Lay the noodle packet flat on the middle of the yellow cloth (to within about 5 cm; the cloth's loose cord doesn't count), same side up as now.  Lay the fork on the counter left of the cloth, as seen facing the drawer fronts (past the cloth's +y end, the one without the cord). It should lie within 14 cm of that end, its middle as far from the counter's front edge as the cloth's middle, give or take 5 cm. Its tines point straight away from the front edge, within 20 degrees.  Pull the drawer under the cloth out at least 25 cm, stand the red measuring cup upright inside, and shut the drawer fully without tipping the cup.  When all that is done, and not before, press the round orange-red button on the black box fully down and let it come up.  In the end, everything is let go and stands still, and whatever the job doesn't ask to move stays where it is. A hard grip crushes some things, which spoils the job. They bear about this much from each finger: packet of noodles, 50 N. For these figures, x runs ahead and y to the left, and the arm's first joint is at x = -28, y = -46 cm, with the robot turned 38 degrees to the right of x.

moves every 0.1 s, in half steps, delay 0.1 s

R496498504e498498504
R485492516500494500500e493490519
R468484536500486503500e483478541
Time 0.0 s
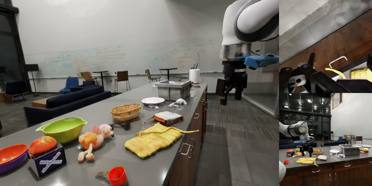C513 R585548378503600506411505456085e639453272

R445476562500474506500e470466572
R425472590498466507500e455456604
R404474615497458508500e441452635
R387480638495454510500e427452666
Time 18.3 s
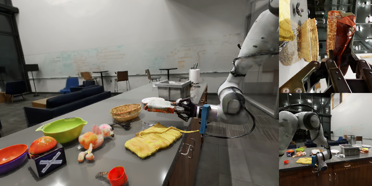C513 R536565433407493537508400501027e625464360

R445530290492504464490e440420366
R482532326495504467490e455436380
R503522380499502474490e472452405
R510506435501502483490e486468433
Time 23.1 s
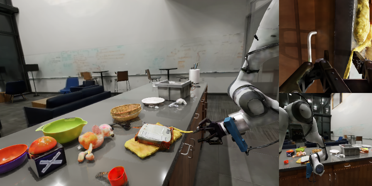C513 R564599411419549532458413526043e626457350

R522582528504492504500
R510578523502492506500
R499570517502492506500
R492564512503492503500
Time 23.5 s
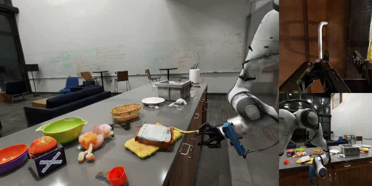C513 R567607416419548532458413526043e628464360

R492558509503492503500
R494552505503492503500
R496550501503492500500
R496548498503492500500
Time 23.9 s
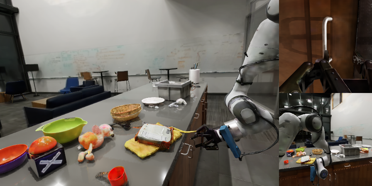C513 R565612420418547532460412526043e629469365

R496546496503492500500
R498546494503492500500
R500546494503492500500
R503542492501492499500
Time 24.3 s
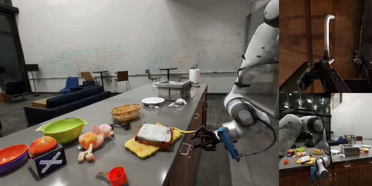C513 R564614421417547532460412526043e629471367

R504538489501492499500
R505534485503492497500
R507532483503492497500
R507530483503492497500
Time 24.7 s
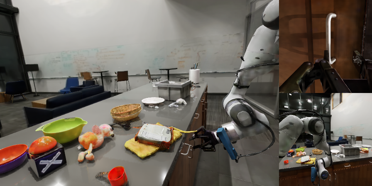C513 R564615422417546532460412525043e630473369

R505528485501492499500
R502518490
R499508496
hold
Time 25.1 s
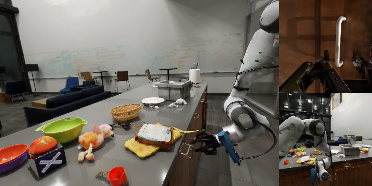C513 R565619420417548529458412524043e629475370

R499494501
R499492501
R500494500
R501494499
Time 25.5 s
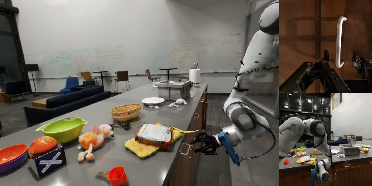C513 R564620420417547529459412523043e630476371

R501496499
R501496499
R501496499
R501496499
R501496499
R490500501
R480506502
R470512505
R464516511
R465520515
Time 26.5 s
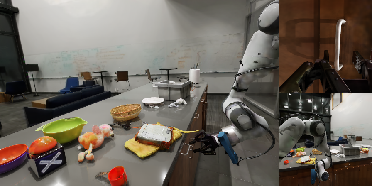C513 R562619420416547528458412522043e629476371

R469524517499506501500
R478526517497508500500
R482526516497508500500
R486522515499508499487
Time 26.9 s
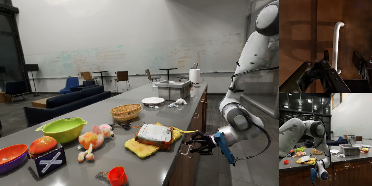C513 R559620420416546527459411521043e627477372

R491520514499506499487
R492518512499506499489
R494516511499506499500
R492516509499506499500
